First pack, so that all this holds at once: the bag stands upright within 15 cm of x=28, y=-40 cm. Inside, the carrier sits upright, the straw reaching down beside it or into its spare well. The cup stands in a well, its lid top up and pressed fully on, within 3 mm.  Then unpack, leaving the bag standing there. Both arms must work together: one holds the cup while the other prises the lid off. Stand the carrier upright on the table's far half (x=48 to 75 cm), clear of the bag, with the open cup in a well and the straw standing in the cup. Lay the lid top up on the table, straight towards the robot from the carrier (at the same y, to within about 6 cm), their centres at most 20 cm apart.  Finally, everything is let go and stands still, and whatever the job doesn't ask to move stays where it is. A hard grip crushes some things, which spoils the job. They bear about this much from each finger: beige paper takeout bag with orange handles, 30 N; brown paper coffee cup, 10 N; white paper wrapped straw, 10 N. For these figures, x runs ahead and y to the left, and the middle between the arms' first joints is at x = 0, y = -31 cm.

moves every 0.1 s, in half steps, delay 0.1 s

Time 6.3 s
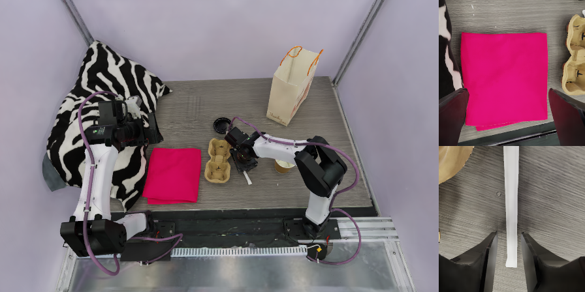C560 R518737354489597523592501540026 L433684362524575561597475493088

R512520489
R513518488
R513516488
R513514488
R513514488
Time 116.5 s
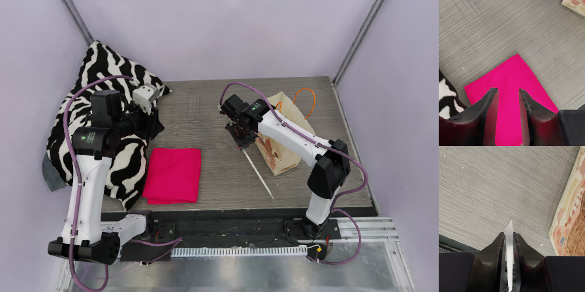C560 R515698361484594529585498553008 L449657359549556567581499442023

R570356470540510512500
R578334464546510518500
R566366475537508515500
R569372478536510513500
R572374481536510513500
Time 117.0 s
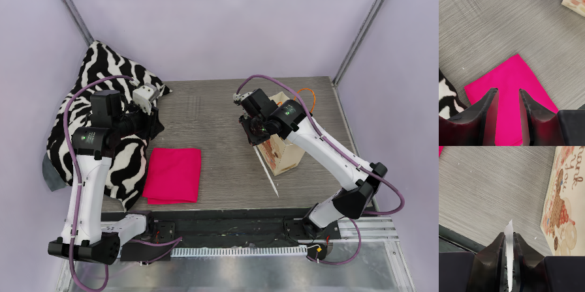C560 R522676356473584547586499551008 L449657359549556567581499442023

R580354481540512518500
R572370484537510515500
R583358484543512518500
R589360485543512518500
R598352487546514518500
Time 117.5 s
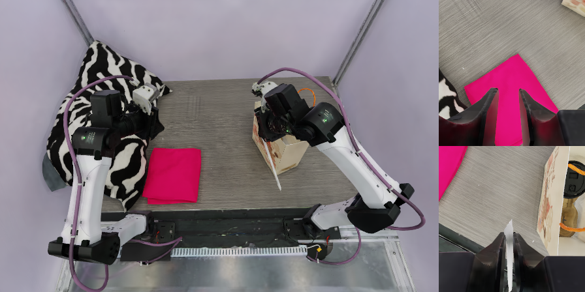C560 R528658353464572559587503549008 L449657359549556567581499442023

R584378489539512513500
R586372482542508513500
R586372482543506512500
R596356486550508514500
R577382484542506511500
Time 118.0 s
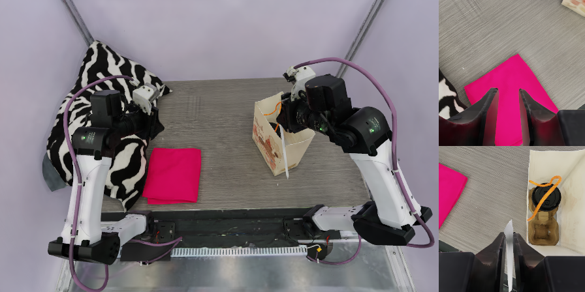C560 R540638353461555574590505544008 L449657359549556567581499442023

R576378483548504511500
R571374489550502511500
R575362508560502513500
R570352515570502515500
R546358518574492514500
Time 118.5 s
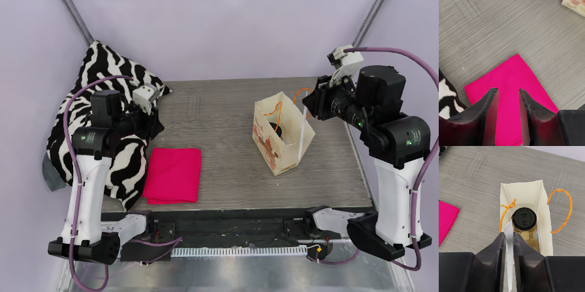C560 R555622357464535586593506537008 L449657359549556567581499442023

R529366523577488514500
R509394510561488507500
R499416499547488501500
R492428483534492499500
R497444479526498498500
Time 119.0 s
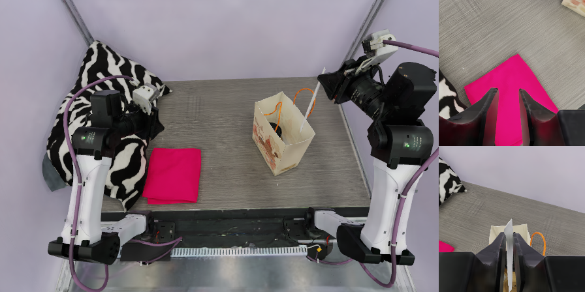C560 R561609363458508591591503541008 L449657359549556567581499442023

R505458479520504498500
R508464479517506498500
R508468479514506498500
R508478485510506499500
R507488493504506499500
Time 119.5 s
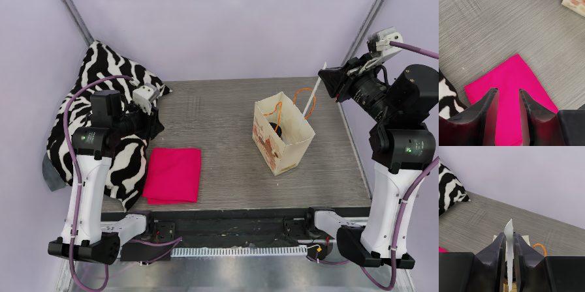C560 R560604361456500590590499544008 L449657359549556567581499442023

R507496502
R508502506
R504502504
hold
hold
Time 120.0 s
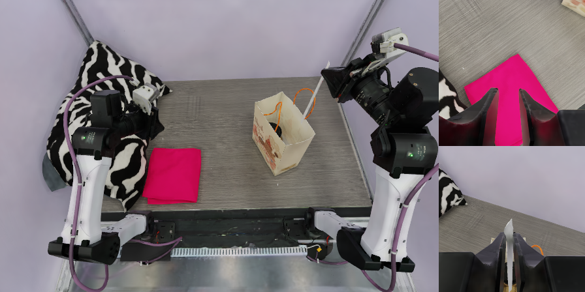C560 R561602360458498591591498542008 L449657359549556567581499442023

hold
R499504499
R499506499
R499506499
R499506499
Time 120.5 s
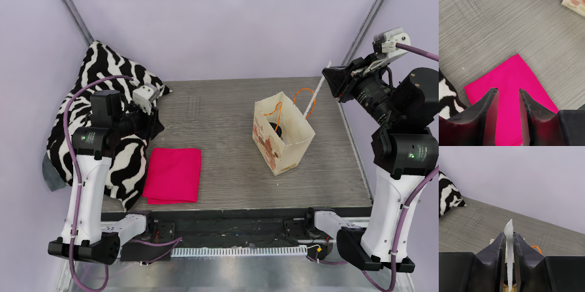C560 R561601359459498591591498541008 L449657359549556567581499442023

R499504499
R497504500
hold
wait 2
R497532508496498498500
R494560514494498497500
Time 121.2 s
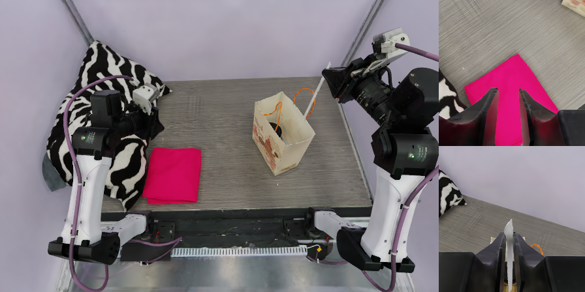C560 R561602359459499591591499541008 L449657359549556567581499442023

R496568517493498498500
R495566515496500496500
R495550512506500495500
R494538511509500495500
R495548515506502495500
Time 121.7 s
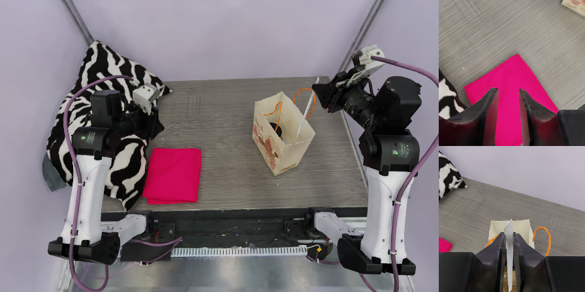C560 R560619363458509590591503542008 L449657359549556567581499442023

R496550520506502495500
R498544518506502495500
R499552520505502493500
R498550521506502495500
R496542520507502493500
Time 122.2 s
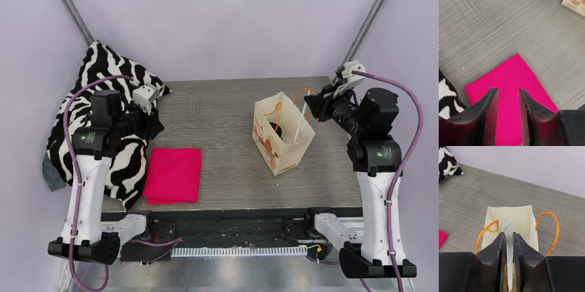C560 R559633365458515589591502542008 L449657359549556567581499442023

R495550524503502494500
R493550528502502493500
R493542525502502493500
R491552529499502493500
R491554535498504491500
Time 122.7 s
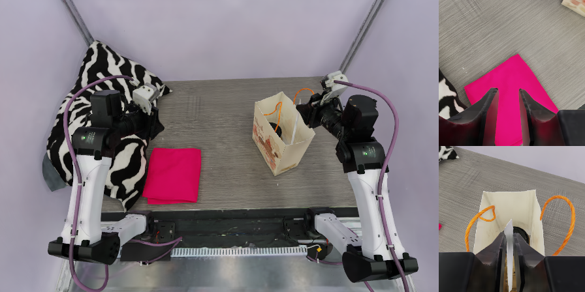C560 R557646368458521588590502543008 L449657359549556567581499442023

R491550535498504491500
R491562538495504491500
R492564539495504491500
R494552532496502493500
R490556536495502491500
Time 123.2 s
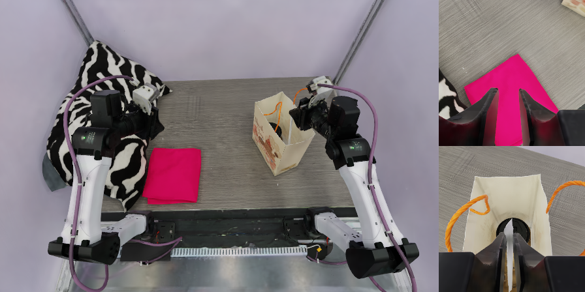C560 R555659373459531586591502542008 L449657359549556567581499442023

R490560539495502491500
R488554535496502493500
R487562539492502491500
R485562543491502490500
R487548539495500491500
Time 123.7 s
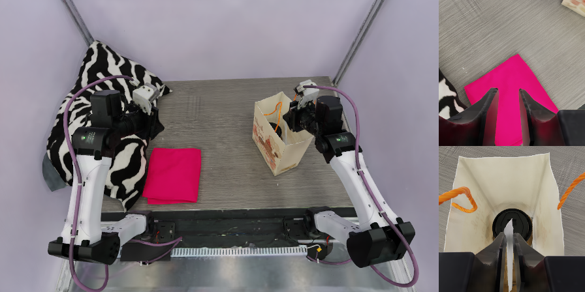C560 R552671378461541583591501542008 L449657359549556567581499442023

R487558542491500490500
R486562545488502489500
R485550540492500491500
R485542535493500493500
R490520531500500494500
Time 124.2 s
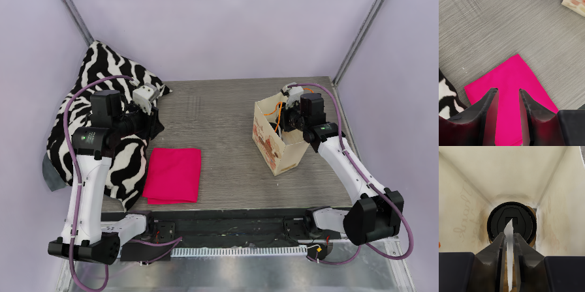C560 R550687384463554575591502542008 L449657359549556567581499442023

R493500525506502497500
R493492522509500498500
R495488515509500498518
R498486513507500499518
R497486511507500499514
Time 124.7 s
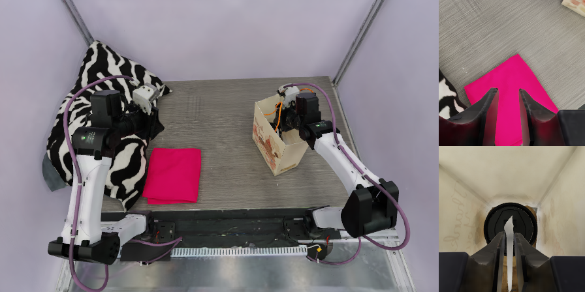C560 R549690386464557574591501542018 L449657359549556567581499442023

R497486511507500499500
R497484511507500499500
R497486511507500499500
R495486510508500500500
R497478508506500500500
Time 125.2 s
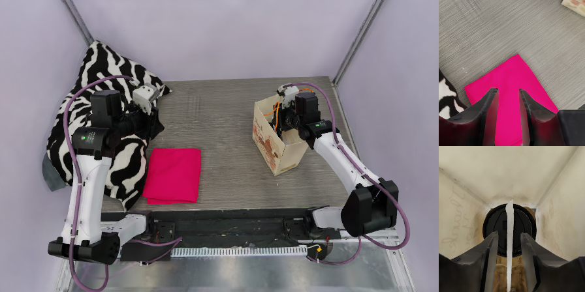C560 R549690387465556575591500542026 L449657359549556567581499442023

R498472504
R507444483
R515428463496502498500
R521418440490502498500
R528410424489502497500
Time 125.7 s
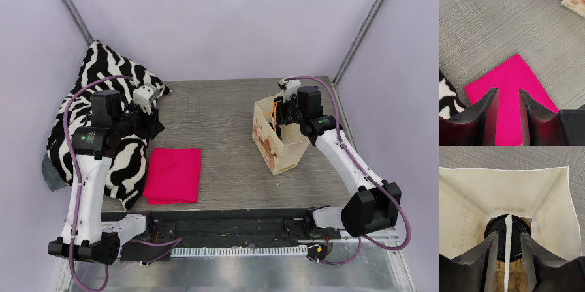C560 R548680389465552578591499542026 L449657359549556567581499442023

R531412415486504496500
R531422412482504495500
R526464428480502496500
R520502444479502495500
R516532458479502495500
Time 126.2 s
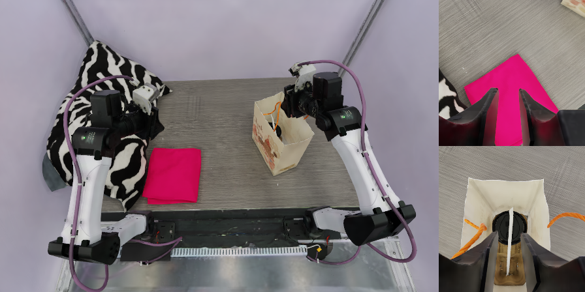C560 R551658380465550579591497542026 L449657359549556567581499442023

R514534468480502496500
R511524476487502498500
R511520479489502499500
R511514485492502500500
R508510488494502500500
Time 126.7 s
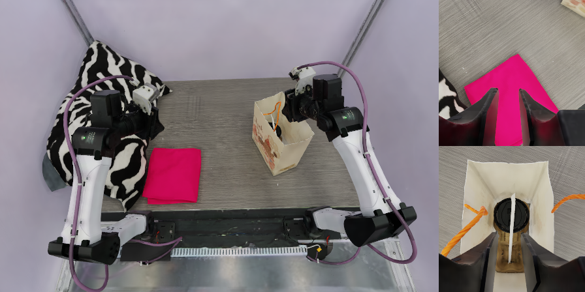C560 R552661377466556576591499542026 L449657359549556567581499442023

R503506492
R500502494
hold
R499506501
R500508503
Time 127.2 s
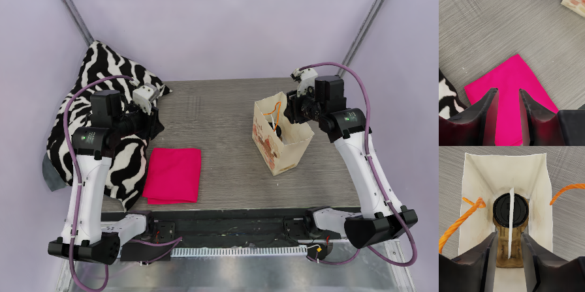C560 R553661375467557575591499541026 L449657359549556567581499442023

R498506504
R498502504
R498502504
R498502504
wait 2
R498500504
R492526518500502500508
R486552532497504500508
R486548529497502500507
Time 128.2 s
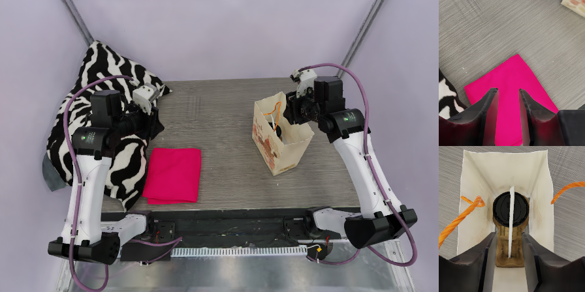C560 R553664375467558575591499541030 L449657359549556567581499442023

R483552537497504500500
R479546543503504500500
R481532536506504500500
R483546537503506500500
R482550540501508499500
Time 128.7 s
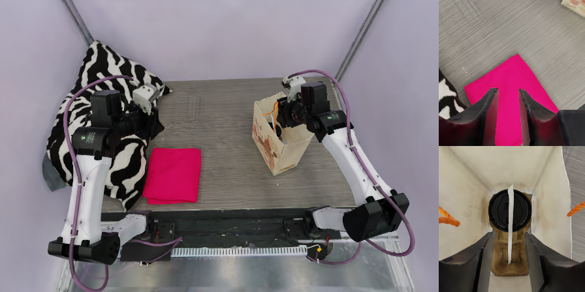C560 R551677380470563572592499539034 L449657359549556567581499442023

R485536535503506500500
R485546535501508499500
R488544532501508499500
R489540529501508499500
R487536530501506499500
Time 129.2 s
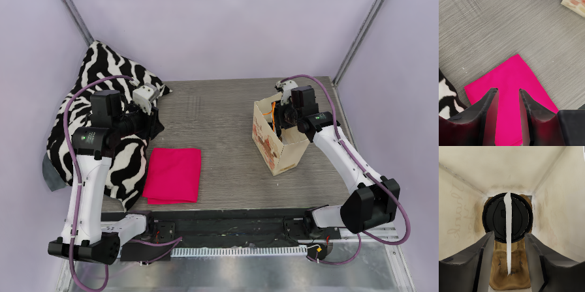C560 R550688385474565571593498536034 L449657359549556567581499442023

R487528530
R487520530503504500500
R487516528
R489512524
R489508521
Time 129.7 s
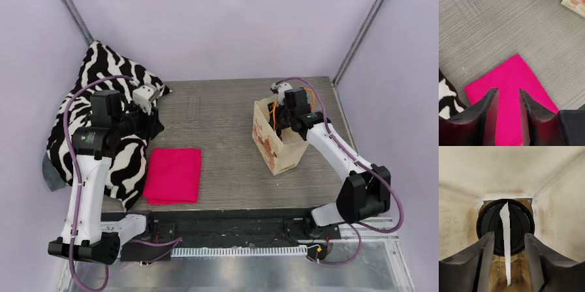C560 R549695389476567570594497534034 L449657359549556567581499442023

R488502516
R488506516
R488510516
R489510515
R491506511
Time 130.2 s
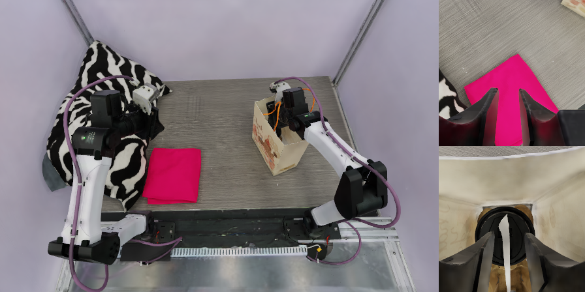C560 R548696392476566571594497534034 L449657359549556567581499442023

R491502508503502500494
R493498507503502500494
R493498504503502500488
R493500504501502501488
R493500504501502501488
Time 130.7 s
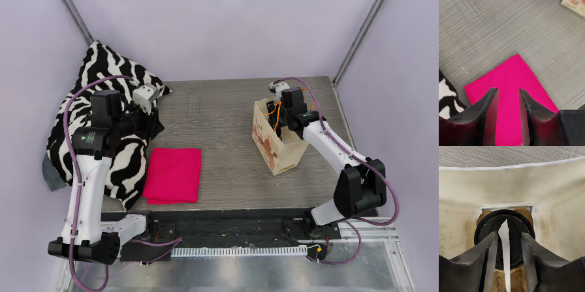C560 R547697393477566572594497534024 L449657359549556567581499442023

R494500503500500500489
R497500503500500500491
R499500501500500500493
hold
hold
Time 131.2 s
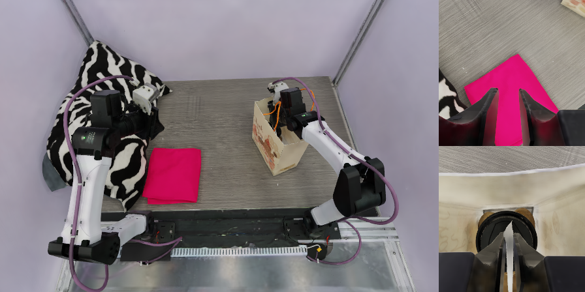C560 R547697393477566572594497533008 L449657359549556567581499442023

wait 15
R500460492511494506500
R501422480522486512500
R507388469532486517500
R512362457540488518500
R521364452540492515500
R522382450538494512500
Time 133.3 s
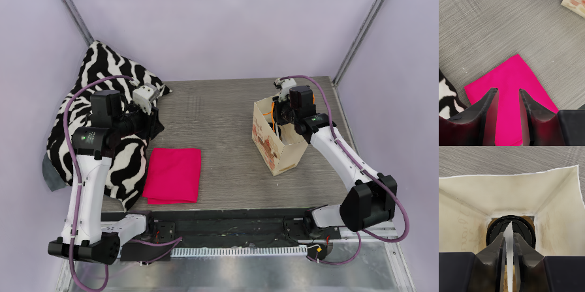C560 R546681389469553579593500537008 L449657359549556567581499442023

R524398452531494510500
R525404453529496509500
R525402453526496508500
R524396449526498508500
R524386449526498508500
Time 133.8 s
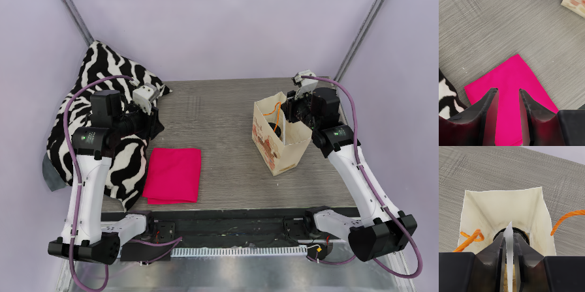C560 R550660381464532588593500538008 L449657359549556567581499442023

R524378446526498508500
R524380446525498507500
R523386445522498507500
R520394444518498508500
R518396446515498508500
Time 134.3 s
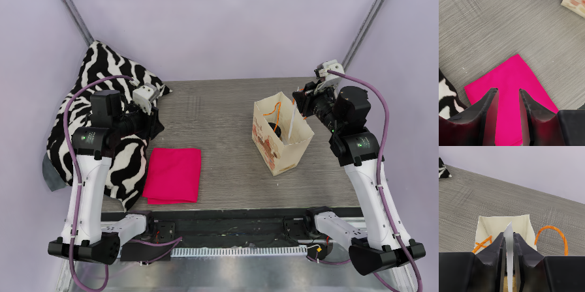C560 R554635374463512592593497538008 L449657359549556567581499442023

R518398446514498509500
R517398447512498508500
R518402449512498508500
R515406451510498508500
R510448469
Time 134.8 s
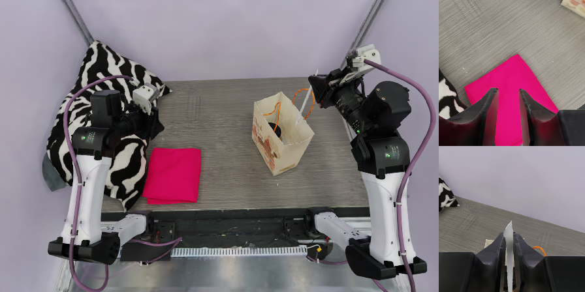C560 R558610364462494593593497537008 L449657359549556567581499442023

R502484482
R500520497489498499500
R501534504486500499500
R503528503489500499500
R503522500492500500500
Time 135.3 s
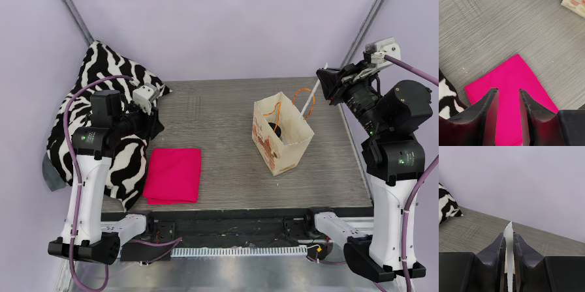C560 R558603360462490592592497538008 L449657359549556567581499442023

R503518500492500500500
R501514501
R501510501
hold
hold
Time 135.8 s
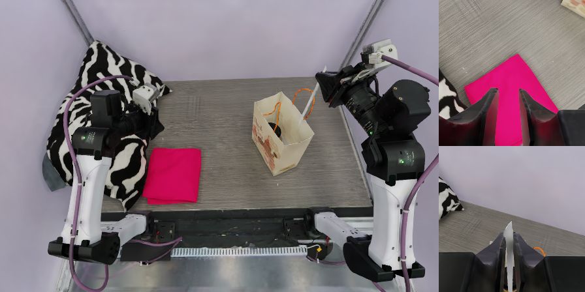C560 R559606360462494592592498538008 L449657359549556567581499442023

hold
hold
R500472500
R500446500
R485466481493496495500
R471506462483492491500
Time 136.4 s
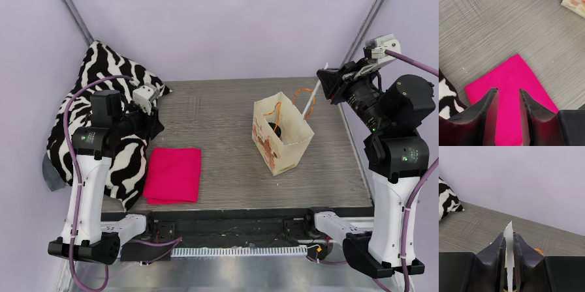C560 R559601361462494592592498538008 L449657359549556567581499442023

R463554450472490487500
R463572444468490483500
R473570446473496479500
R477568451476498476500
R478574461476498473500
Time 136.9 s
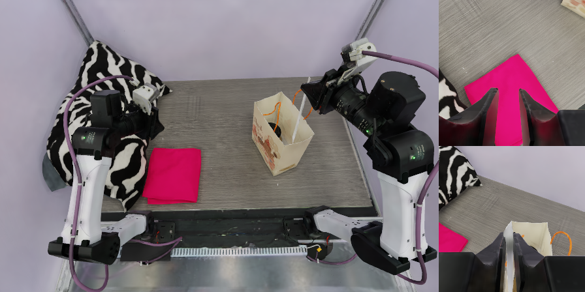C560 R548611354451513586587501549008 L449657359549556567581499442023

R483578472476500473500
R483584481477502472500
R476594489477500472500
R471598494477498472500
R470594497477498475500
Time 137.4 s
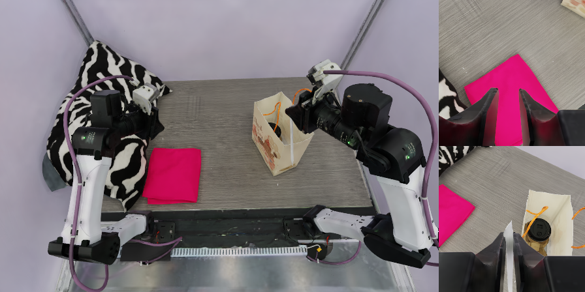C560 R540625347448533579583497556008 L449657359549556567581499442023

R467586500479498476500
R463586501480496478500
R459588502481494476500
R459590502483492478500
R456584502486490478500
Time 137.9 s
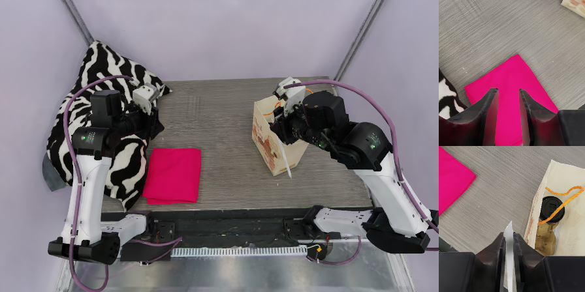C560 R532643346450552570579494561008 L449657359549556567581499442023

R455582503486490478500
R449576506487488480500
R446576509490486480500
R444576507491486481500
R457548506496488490500
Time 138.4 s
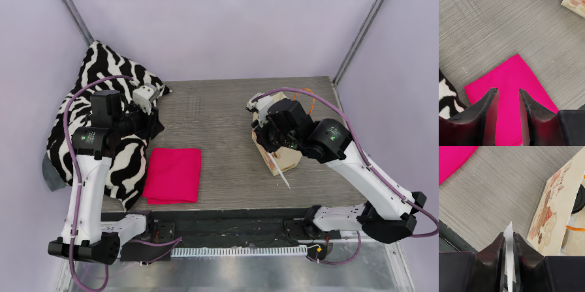C560 R524660346454568558572491568008 L449657359549556567581499442023

R454546506496486490500
R450548507498484489500
R439564507494480484500
R450554505495482486500
R450556505495480486500
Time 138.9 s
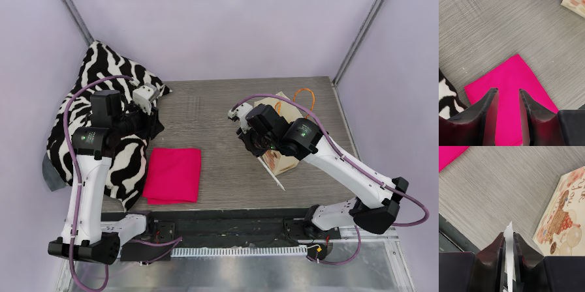C560 R516672347458576549567490573008 L449657359549556567581499442023

R449554503497480484500
R440562503495476483500
R435576502491474478500
R435578505491474478500
R435570505493476480500
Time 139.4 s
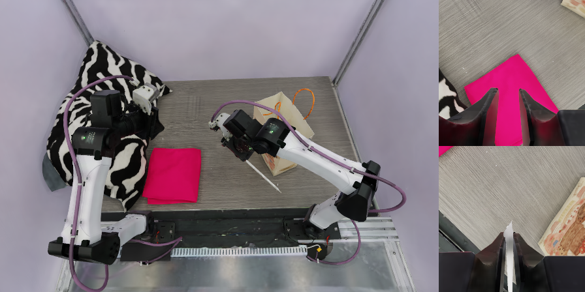C560 R508686347464585538559488580008 L449657359549556567581499442023

R449538503499480490500
R445530504499480493500
R444532507498478491500
R434548508495476486500
R433568507490476480500
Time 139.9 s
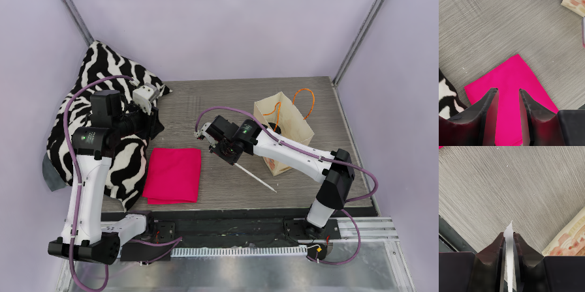C560 R499699348471591529550488586008 L449657359549556567581499442023

R438574502488476478500
R443568500488476478500
R450566499486476478500
R456568496484474477500
R459572494481474476500
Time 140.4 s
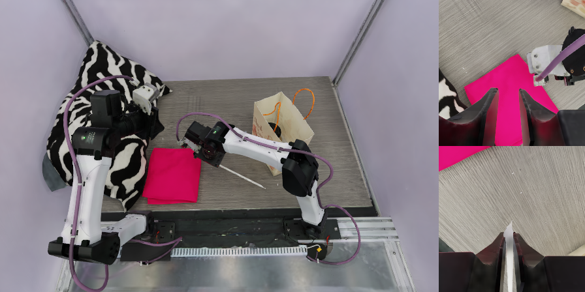C560 R487715351480596519540490591008 L449657359549556567581499442023

R472574490480474475500
R482568486480474478500
R491556484480476481500
R495542483482478484500
R497530484485480486500
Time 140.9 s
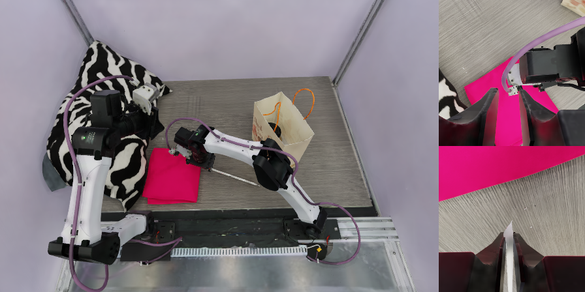C560 R481730352490599507531497595008 L449657359549556567581499442023

R501516486488484489500
R506514486492488491500
R508512485495490494500
R509514486496490496500
R511518485496490493500
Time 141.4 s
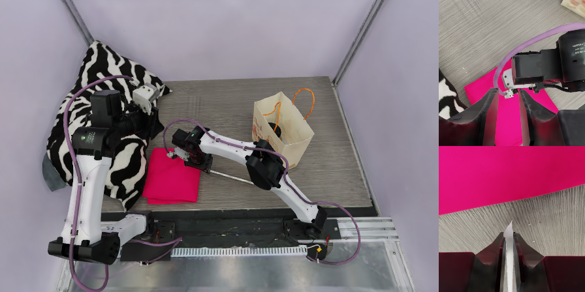C560 R479735352492600502527500596008 L449657359549556567581499442023

R509520486497492494500
R505518490497492497500
R505522490497492497500
R505516490497492497518
R503512492499492496518
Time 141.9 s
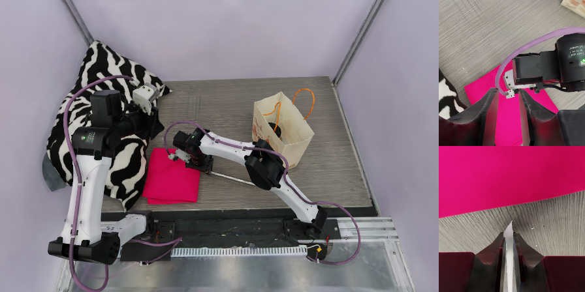C560 R480737351493600501527501596009 L449657359549556567581499442023

R505508490499492496515
R505508490499492496500
R505508490497492494500
R506508492497492494500
R508508490497492494500
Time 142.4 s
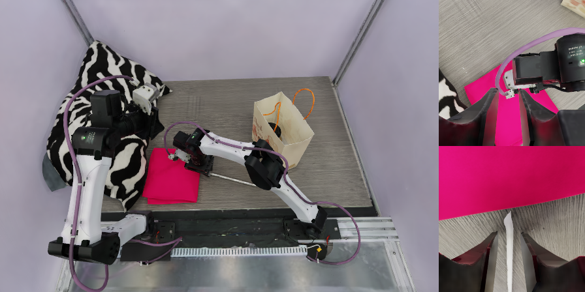C560 R480738351493600501526501596025 L449657359549556567581499442023

R506506492499494496500
R505500490
R505500490
R505500493
R506498497
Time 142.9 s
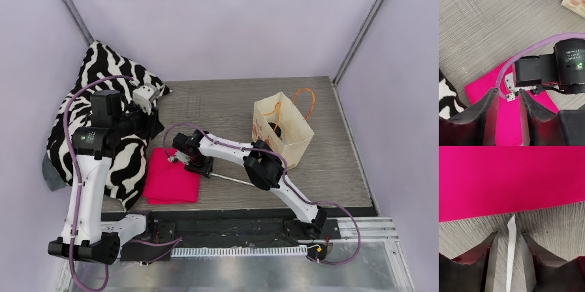C560 R480739350494600501523501597025 L449657359549556567581499442023

R504498502
R503496503
R503496503
R501496501
R501496501
R501496501
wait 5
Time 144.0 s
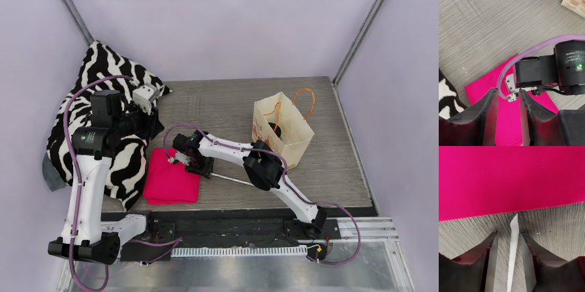C560 R481739350495600500523501597025 L449657359549556567581499442023

R496498501
R496498501
R497470503
R497442503
R511416501500506506500
R524400500502510511500
R541398495504512513500
